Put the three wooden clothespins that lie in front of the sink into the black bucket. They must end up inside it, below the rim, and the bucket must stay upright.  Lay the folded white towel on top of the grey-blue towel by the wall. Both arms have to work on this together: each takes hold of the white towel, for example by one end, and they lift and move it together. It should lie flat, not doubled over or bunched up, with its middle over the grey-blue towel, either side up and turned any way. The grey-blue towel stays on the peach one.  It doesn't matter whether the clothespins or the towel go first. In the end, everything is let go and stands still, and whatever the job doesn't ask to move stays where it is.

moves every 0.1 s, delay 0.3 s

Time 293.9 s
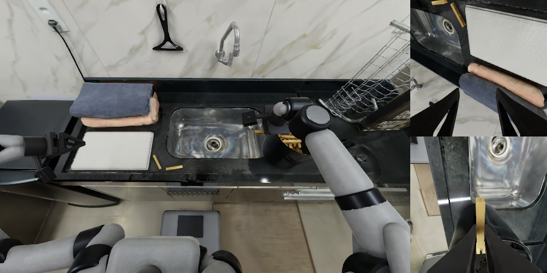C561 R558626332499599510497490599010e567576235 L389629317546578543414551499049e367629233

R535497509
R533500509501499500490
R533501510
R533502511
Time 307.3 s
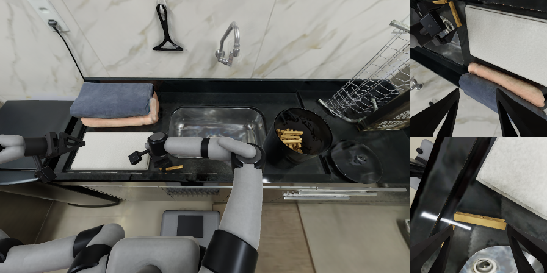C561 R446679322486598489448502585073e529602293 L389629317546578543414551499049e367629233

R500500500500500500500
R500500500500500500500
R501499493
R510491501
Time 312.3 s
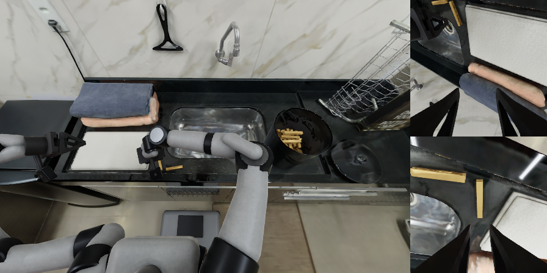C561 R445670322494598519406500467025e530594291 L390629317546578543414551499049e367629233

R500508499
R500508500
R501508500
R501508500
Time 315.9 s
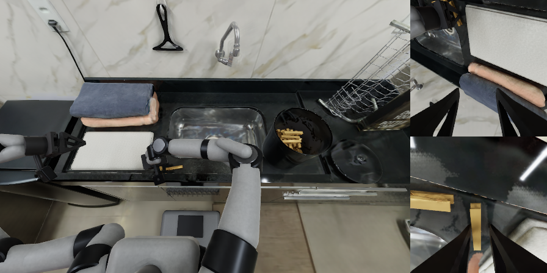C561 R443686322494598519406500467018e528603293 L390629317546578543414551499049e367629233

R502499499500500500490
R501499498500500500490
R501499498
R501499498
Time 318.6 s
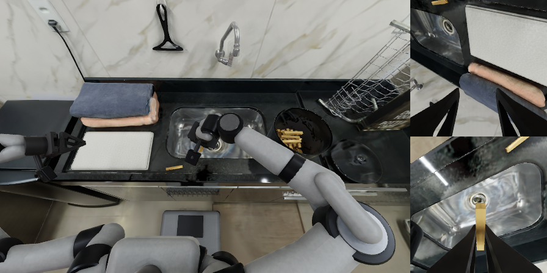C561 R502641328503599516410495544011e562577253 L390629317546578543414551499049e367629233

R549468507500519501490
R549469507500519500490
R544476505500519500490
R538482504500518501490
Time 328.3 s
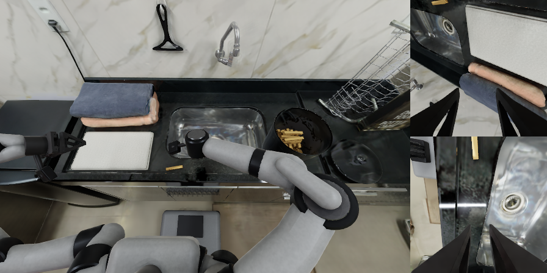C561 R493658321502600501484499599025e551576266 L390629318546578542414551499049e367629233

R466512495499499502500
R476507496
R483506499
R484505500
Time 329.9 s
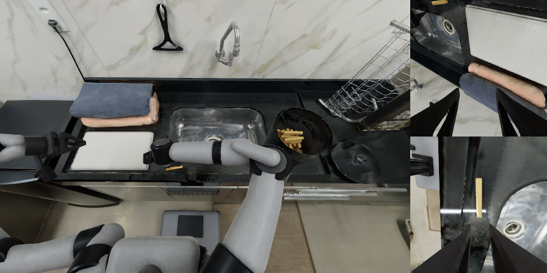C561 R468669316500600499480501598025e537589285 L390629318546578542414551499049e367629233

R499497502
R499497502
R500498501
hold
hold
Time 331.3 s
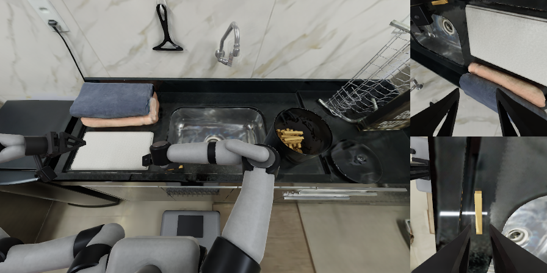C561 R465678315499600498481502598025e535595289 L390629318546578542414551499049e367629233

R502510501
R502508501
R501505501e498497500
R501506501e497497500
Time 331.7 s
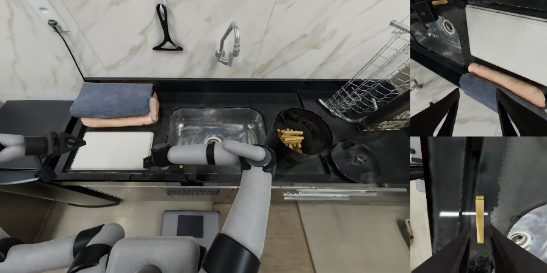C561 R465681315499600497481502598025e534598290 L390629318546578542414551499049e367629233

R501507500
R500504500
R501502499
hold
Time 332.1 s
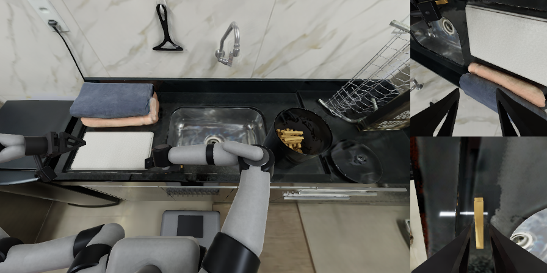C561 R465684315500600498481502598025e533599291 L390629318546578542414551499049e367629233

hold
hold
hold
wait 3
R500499500500500500475
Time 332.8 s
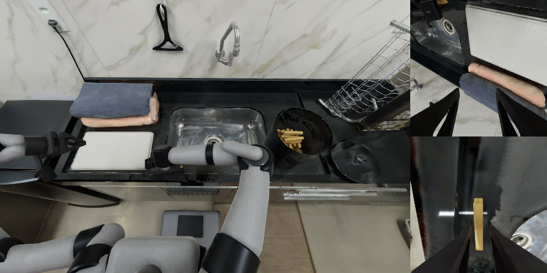C561 R465685315500600498481501598025e533599291 L390629318546578542414551499049e367629233

R500499500500500500475
R500499500500500500489
R500499500500500500491
R500499500500500500491
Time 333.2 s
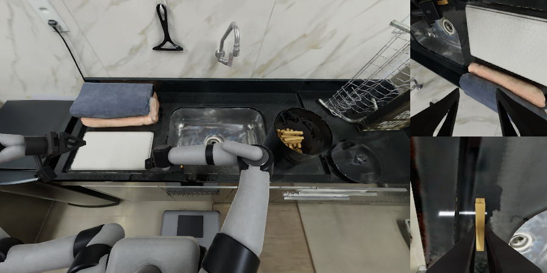C561 R465685315500600498481502598011e533599291 L390629318546578542414551499049e367629233

R500499500500500500491
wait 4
R507478501
R514456503
R530452508502502500491
R542459512504503501491
R552466509502503500491
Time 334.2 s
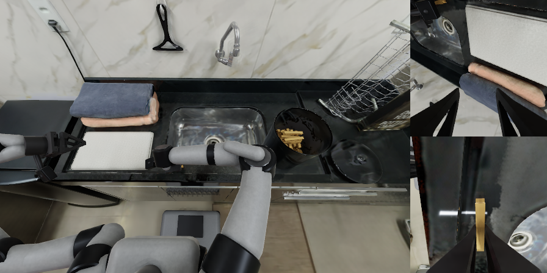C561 R466684315500600498480502598010e534598290 L390629317546578543414551499049e367629233

R554468510502503499491
R551465511503503499491
R551466510502503500491
R551466509502502500491
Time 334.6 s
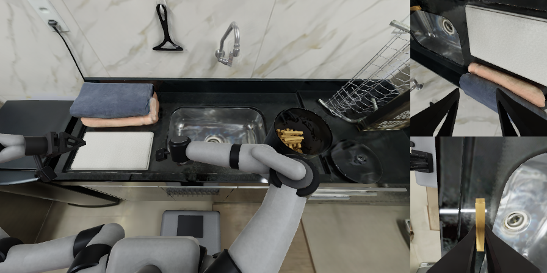C561 R480667318499600499482500598010e546583277 L390629317546578543414551499049e367629233

R552466510503503499491
R552466510503503499491e519496461
R553466511503503500491e517499464
R552466511502504501491
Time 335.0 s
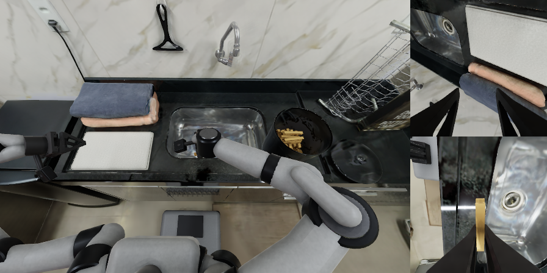C561 R502653322498600502484498599010e557575257 L390629317546578543414551499049e367629233

R553467510502504500491
R552464511503503500491
R551464510503503500490
R552466509503503499490
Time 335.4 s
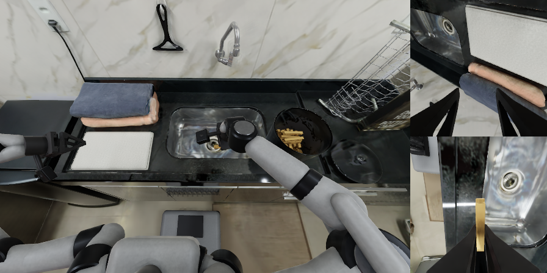C561 R520643324498600503487497599010e562574245 L390629317546578543414551499049e367629233

R552467509503503499490
R546474508502503500490
R540483507502503500490
R536491505
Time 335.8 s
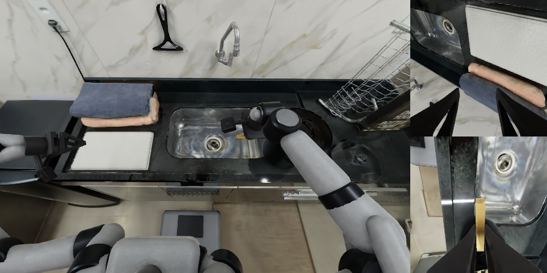C561 R542628329498600507489493599010e565574236 L390629317546578543414551499049e367629233

R525494503
R527495504501502500490
R532497505
R541498506501503499490
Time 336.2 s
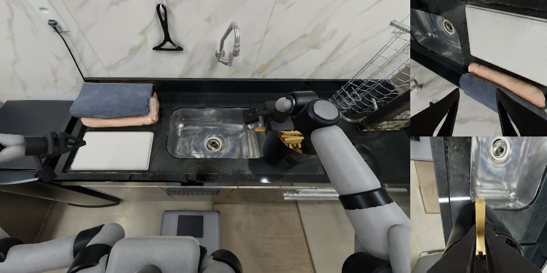C561 R556622332498600510491490599010e566574235 L390629317546578543414551499049e367629233

R528500502
R525503503
R531504506501501500490
R539506506501503500490
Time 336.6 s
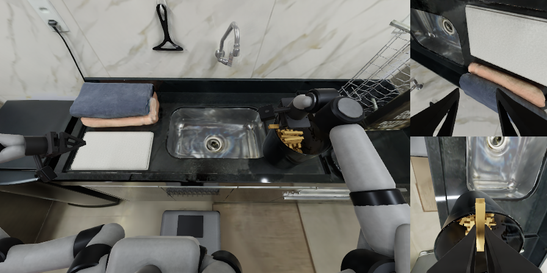C561 R568620334498599512493488599010e566575236 L390629317546578543414551499049e367629233

R526506503
R523509505
R526513507502501500490
R531517506
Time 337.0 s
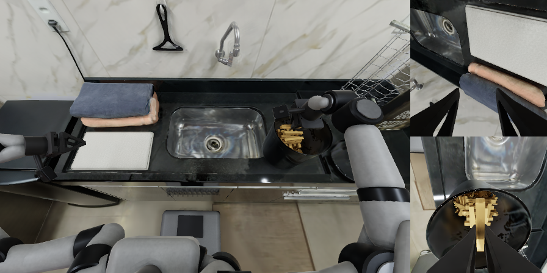C561 R580622335498599511495488599010e567577238 L390629317546578543414551499049e367629233

R521513503
R509513503
R502515503
R502517502
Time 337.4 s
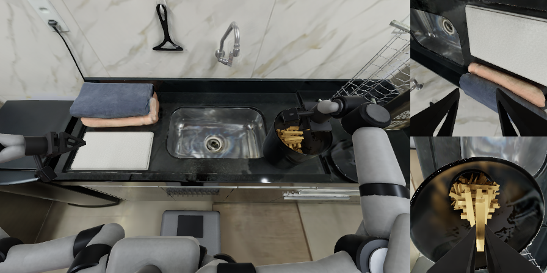C561 R591629337498599512497488599010e569579242 L390629317546578543414551499049e367629233

R501517500
R500513499
R500510500
R502508500
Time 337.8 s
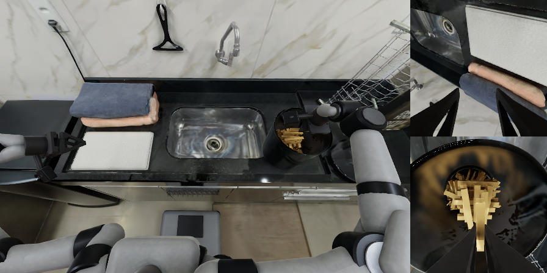C561 R593634338498599514497486599010e569581243 L390629317546578543414551499049e367629233

R502509499
R502509498
R501508499
R501505499
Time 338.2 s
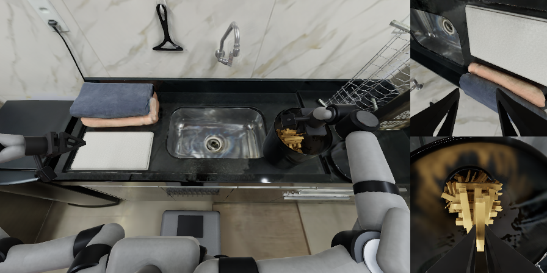C561 R592637339498599514497486599010e569581243 L390629317546578543414551499049e367629233

R501503499
R501501499
hold
hold
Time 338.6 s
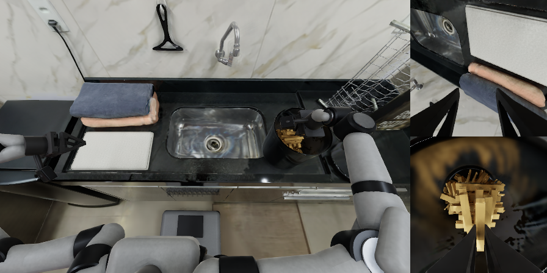C561 R593640338498599514497486599010e569582244 L390629317546578543414551499049e367629233

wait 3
R500500500500500500514
R500500500500500500512
R500499500500500500510
hold
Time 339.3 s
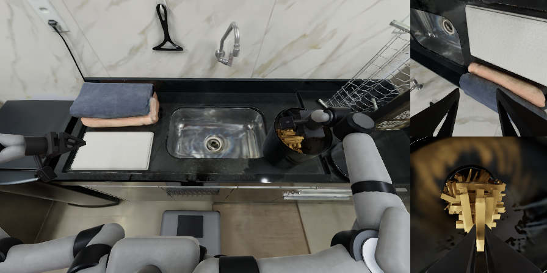C561 R593640338498599513497486599011e570582244 L390629317546578543414551499049e367629233

hold
hold
hold
hold
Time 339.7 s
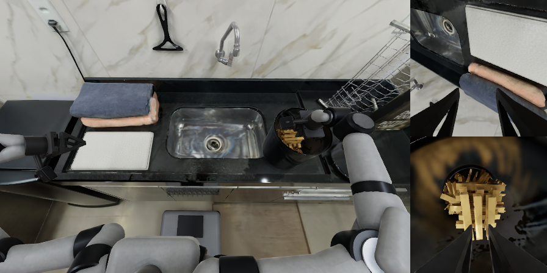C561 R593640338498599514497486599021e570582244 L390629317546578543414551499049e367629233

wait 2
R500484499500500500529 L502503499
R499469499500500500529 L504505498
R498459501501500500516 L505507497
R499466504 L504503498
R485477499503496501500 L504505497
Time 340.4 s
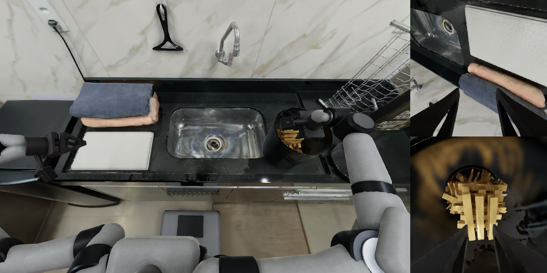C561 R593640338498599512496488599034e570582244 L390630318546578542414551499049e367629233

R473481493504491501500 L507507496
R475483493504492501500 L505506497
R478488493505493501500 L504505498
R471497490505491501500 L505505497
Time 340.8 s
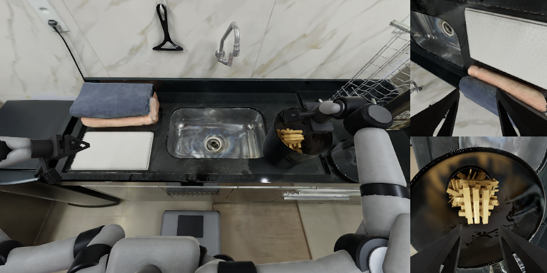C561 R590628337499599514493486599049e569579241 L392633316546578542414551499049e367630231

R463499488505488501500 L506507496e500510496
R477494494505493501500 L503504498e499509498
R479495493505494500500 L501497500
R472501490505492500500 L502495500504499501500
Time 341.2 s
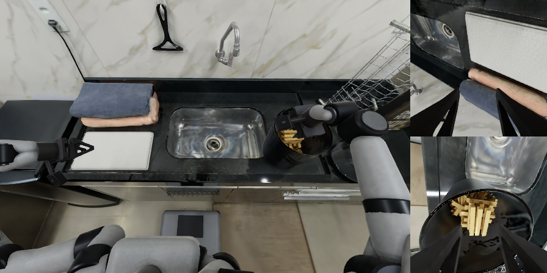C561 R579626333497598519479481596049e569578233 L395636315546578541414551499049e367632229

R464502489505489500500 L505505498
R478498494504493500500 L503503498
R480500493505493500500 L504502498
R474505491506491500500 L505505498
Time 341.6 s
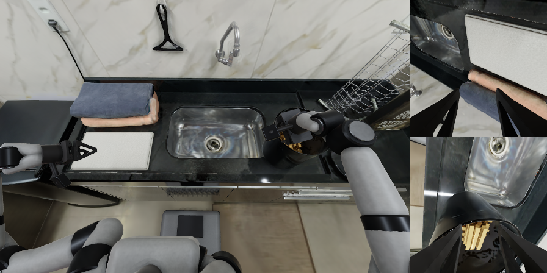C561 R567627329493597524468475591049e568577226 L396638314545578542414550499049e367635228

R469507489505489500500 L506506498
R472506491506487500500 L506507497
R473508491508484499500 L508508496
R470512490508483500500 L508509496
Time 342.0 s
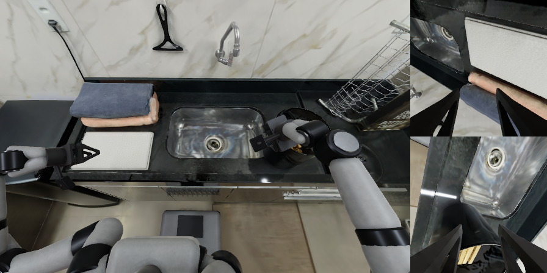C561 R556629326490595529457470585049e568578221 L397640313545578543413550500049e368637226

R469512490508484500500 L508510496
R481506494506490500500 L505506498
R481507494505490500500 L505505498
R476511494507488500500 L506506498
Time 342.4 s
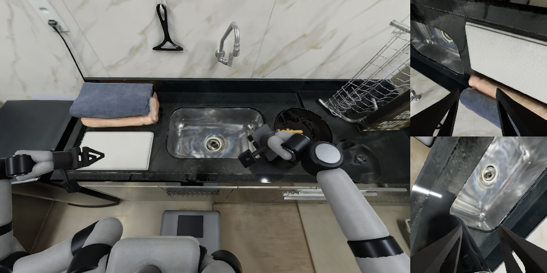C561 R546634322484592535441463572049e567579217 L400643312545578543413550500049e369640224

R476512492505489500500 L506506498
R477510493505489500500 L505505498
R475512493507487500500 L507506498
R477512491505489500500 L506506498
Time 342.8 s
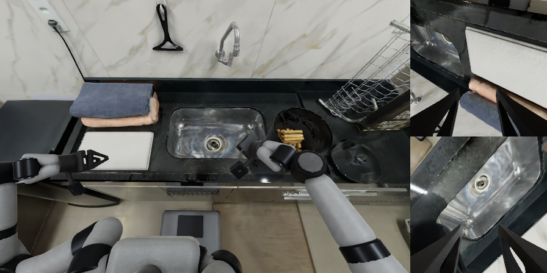C561 R535640319477589540429457556049e567580215 L403647310545578543413550500049e370642222

R477511492505489500500 L505506498e505511497
R474513493507487500500 L506507497501499499500e506513496
R477512493504489500500 L505505498
R477511494504489500500 L504504499
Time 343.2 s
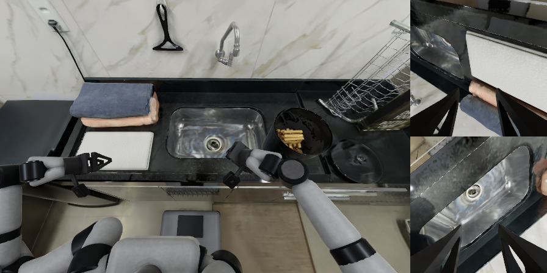C561 R526645316471586543421454539049e567580215 L405650309546578543414550500049e371645220

R477512494506488500500 L506504498
R475514491504488500500 L506504498
R486507497502494500500 L503502499
R489504499502495500500 L502503499
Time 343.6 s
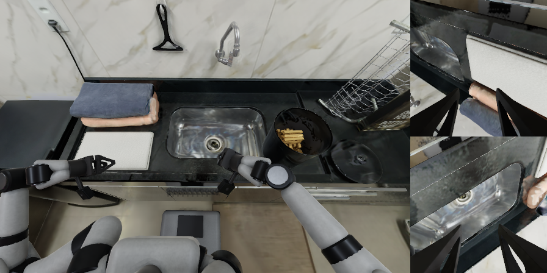C561 R518648314466583544416452524049e568581216 L407653308545578543414551499049e372648219

R488505497503494500500 L503503499
R486506495502494501500 L504503499
R488505497502496501500 L503502499
R491504499502496500500 L503502500
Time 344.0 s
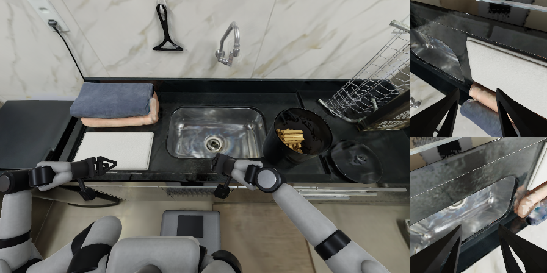C561 R511653311460581544413452511049e568581219 L408654308545578544414550499049e373650218

R491503498501496500500 L503502500
R492503498501497500500 L502501500
R492503497501497501500 L502501499
R492503498501497501500 L502502499
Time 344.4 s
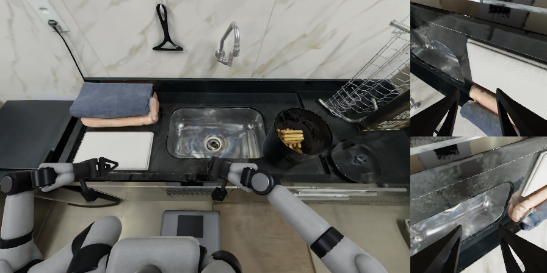C561 R507655310458580543413451504049e568581221 L409655307545578544414550499049e374651218

R495501500
R496500499
R498499500
hold
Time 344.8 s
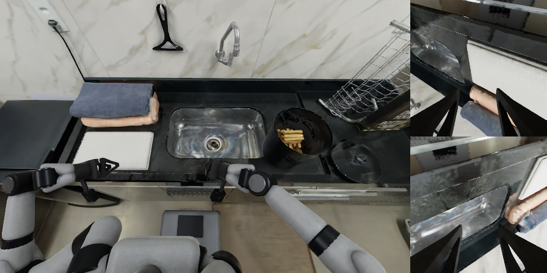C561 R505657309456579543413451500049e568581222 L409656307545578544414550500049e374651217

hold
hold
hold
hold
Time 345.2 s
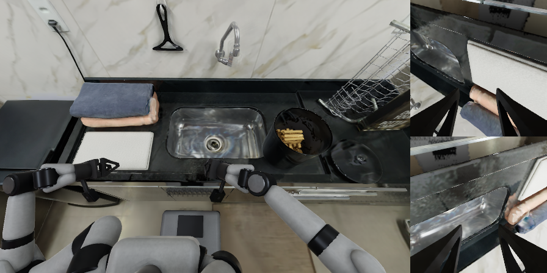C561 R505657309456579543413451500049e568581222 L410656307545578544414551499049e374652217

B501505500
B502510500
B503515500
B503518500
B503519500
B503519500
B503519500
B503519500
